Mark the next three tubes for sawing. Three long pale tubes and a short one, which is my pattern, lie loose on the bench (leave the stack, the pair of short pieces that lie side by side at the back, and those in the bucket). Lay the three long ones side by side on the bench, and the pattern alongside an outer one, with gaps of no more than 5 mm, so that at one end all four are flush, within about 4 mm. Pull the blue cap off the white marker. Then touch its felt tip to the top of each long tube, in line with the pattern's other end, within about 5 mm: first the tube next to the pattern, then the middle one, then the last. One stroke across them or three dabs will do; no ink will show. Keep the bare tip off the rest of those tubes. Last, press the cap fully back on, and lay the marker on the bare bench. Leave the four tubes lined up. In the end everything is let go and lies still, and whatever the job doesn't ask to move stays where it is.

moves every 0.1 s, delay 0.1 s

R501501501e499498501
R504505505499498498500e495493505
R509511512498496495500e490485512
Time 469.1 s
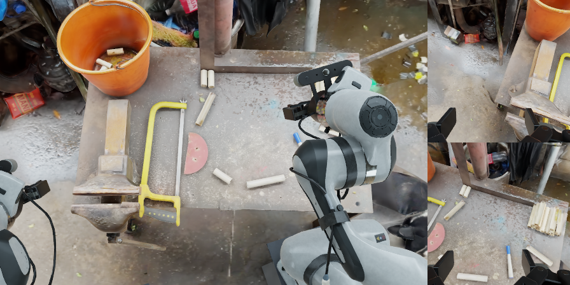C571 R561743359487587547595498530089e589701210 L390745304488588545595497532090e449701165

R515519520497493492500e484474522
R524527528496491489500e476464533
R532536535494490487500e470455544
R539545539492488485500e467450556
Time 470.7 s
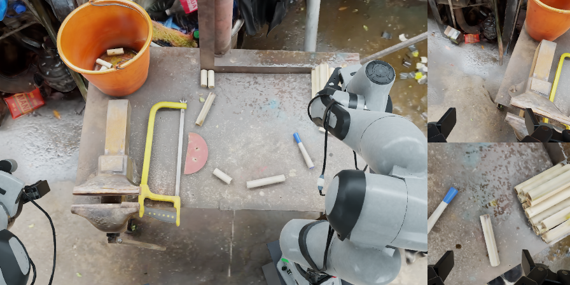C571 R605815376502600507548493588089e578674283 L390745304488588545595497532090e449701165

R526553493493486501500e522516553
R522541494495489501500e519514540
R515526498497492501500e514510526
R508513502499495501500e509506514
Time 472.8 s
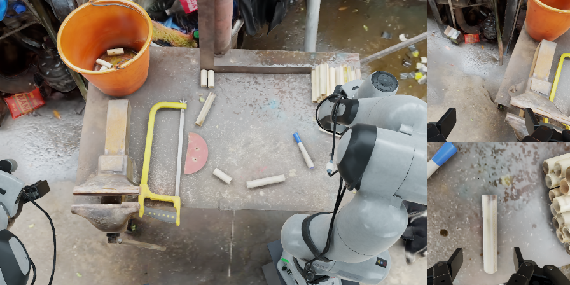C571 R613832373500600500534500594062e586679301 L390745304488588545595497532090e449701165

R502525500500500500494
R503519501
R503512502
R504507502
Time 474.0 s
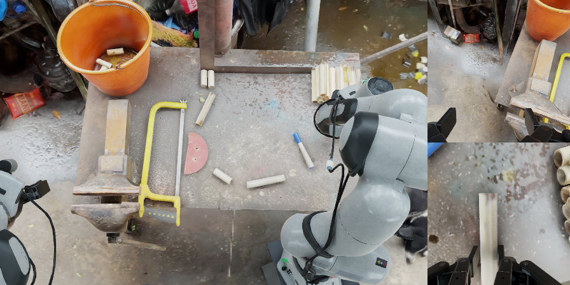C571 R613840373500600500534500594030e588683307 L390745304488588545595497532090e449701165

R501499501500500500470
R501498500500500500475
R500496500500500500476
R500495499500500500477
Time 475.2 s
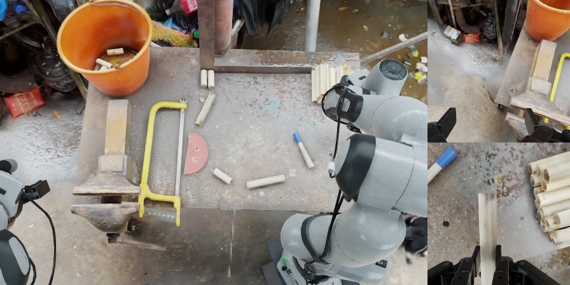C571 R615821376501600500534500594023e583676294 L390745304488588545595497532090e449701165

R493497489
R493497490
R494495493
R495493495
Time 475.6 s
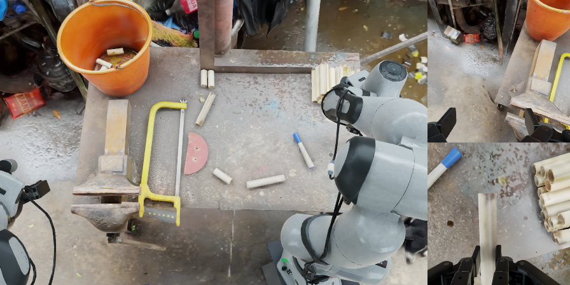C571 R615821374500600499534501594023e583676293 L390745304488588545595497532090e449701165

R496492497
R497494499
R497496500
R498499501
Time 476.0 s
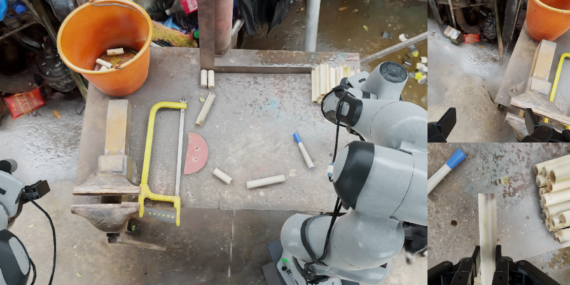C571 R614819373501600500534500594023e582675291 L390745304488588545595497532090e449701165

R498501501
R499503502
R499503502
R500503502
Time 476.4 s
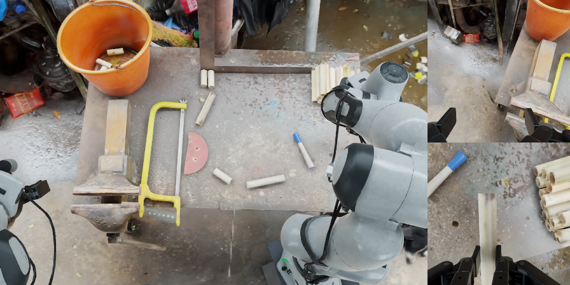C571 R613819373500600500534500594023e581675290 L390745304488588545595497532090e449701165

R500503501
R501503501
R501503501
R501502501
R501502501
R486505502500507500490
R471507504500514500490
R469507504500515500490
R461508505500518499490
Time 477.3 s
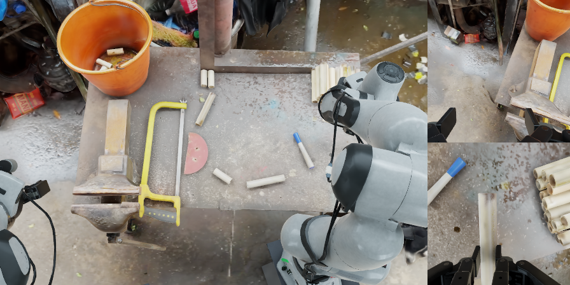C571 R610820373499600499540501592023e581675290 L390745304488588545595497532090e449701165

R458507506501520499490
R466506505502518499490
R463506505502519499490
R461507505502521499490
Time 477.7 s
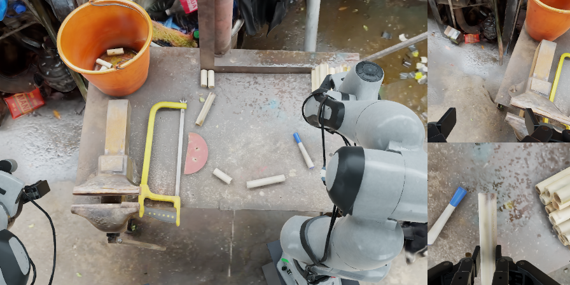C571 R598822373499600498555502584023e579675290 L390745304488588545595497532090e449701165

R468505505501518499490
R463506506501519499490
R461507506502521499490
R467507506502518499490
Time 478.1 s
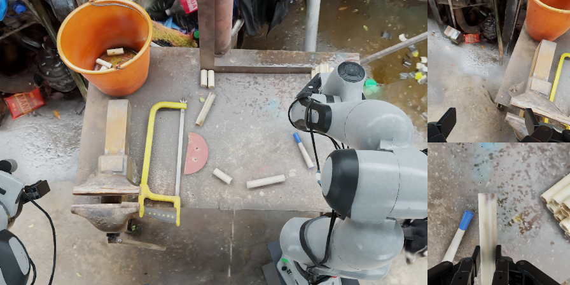C571 R587823374500600498569501572023e577675291 L390745304488588545595497532090e449701165

R463508505502519500490
R460509505501521500490
R467508506501518500490
R462508506501519500490
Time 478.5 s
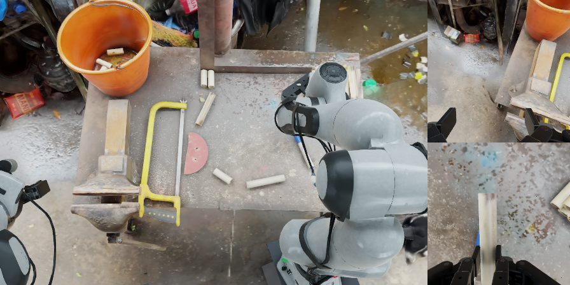C571 R576825374500600499581501558023e575675292 L390745304488588545595497532090e449701165

R459508508502521499490
R465507508502518499490
R462508509502519499490
R463509510501520499490
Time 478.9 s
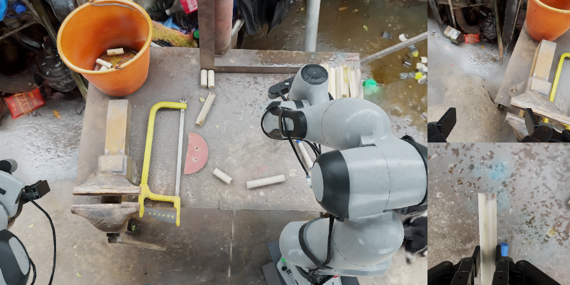C571 R564827374500600499591501541023e573676294 L390745304488588545595497532090e449701165

R470508510501517499490
R476514511501513499490
R482518511502509499490
R488519511502506499490
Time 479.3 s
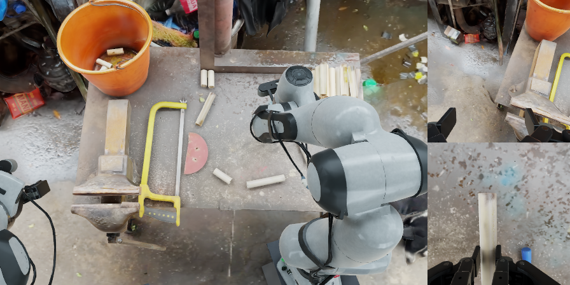C571 R555829374499600499596501526023e571677297 L390745304488588545595497532090e449701165

R493520510501504499490
R496518510
R498515510
R499514511
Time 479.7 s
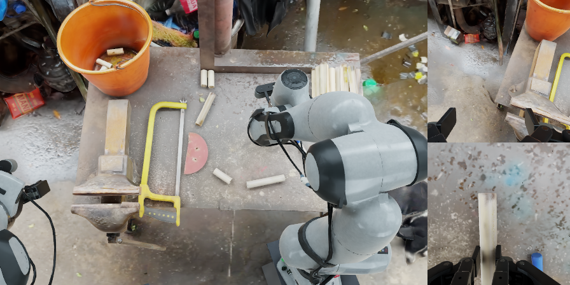C571 R553834374498600498597502524023e571679302 L390745304488588545595497532090e449701165

R500510510502500498490
R501510510502500498490
R501510509502500498490
R501509509502501498490
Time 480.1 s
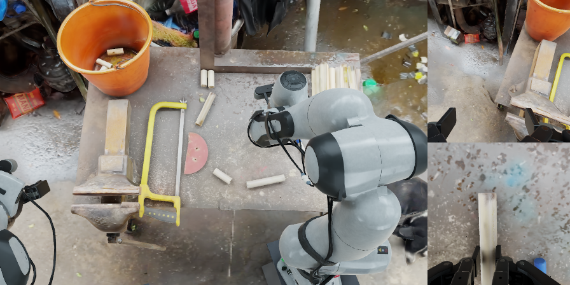C571 R553836374498600498597502524023e572680305 L390745304488588545595497532090e449701165

R500508509502501498490
R500506509502501498490
R500505509502500498490
R500503509502500498490
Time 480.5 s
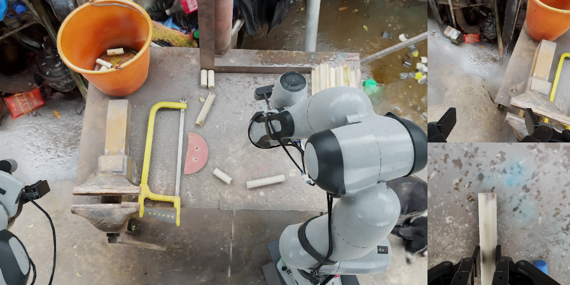C571 R553838374498600498597502523023e572681306 L390745304488588545595497532090e449701165

R500503508502500498490
R500502508502500498490
R500502508502500498490
R500502507
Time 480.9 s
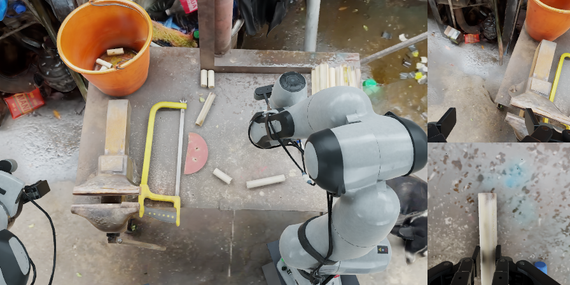C571 R553838375499600499597501524023e572681307 L390745304488588545595497532090e449701165

R499502505
R500502503
hold
hold
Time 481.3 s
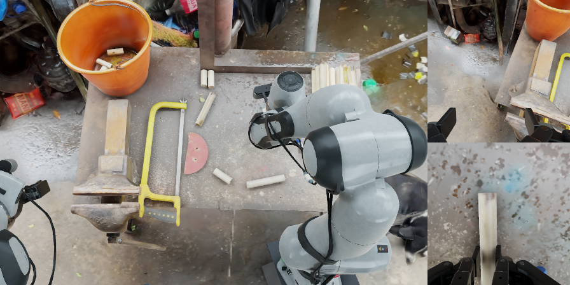C571 R553839377500600500597500524023e571682308 L390745304488588545595497532090e449701165

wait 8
R500500499
R500502499
R500502499
R500502499
R500502499
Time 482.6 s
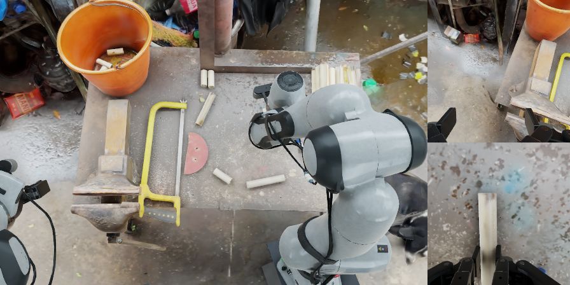C571 R553839377500600500597500524023e571682308 L390745304488588545595497532090e449701165

R500502499
R500502499500501500514
R500502499500501500512
R500502498500500500512
R500502498
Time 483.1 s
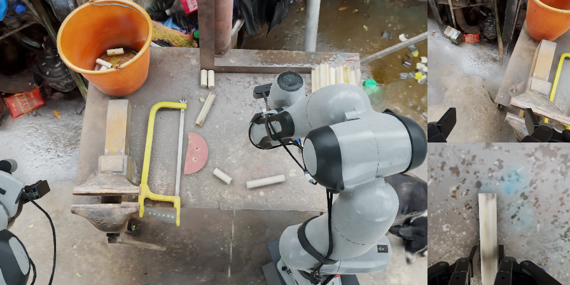C571 R553839377500600500597500523033e571682308 L390745304488588545595497532090e449701165

R500490498
R500477498
R499462496500502500500
R499447494499503500500
R496451485498511499500
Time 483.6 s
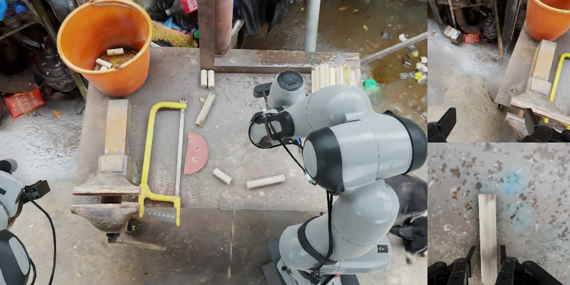C571 R553837377500600500597500522035e571681306 L390745304488588545595497532090e449701165

R494461476497518499500
R493474468497524499500
R491485462496527499500
R490490461496528499513
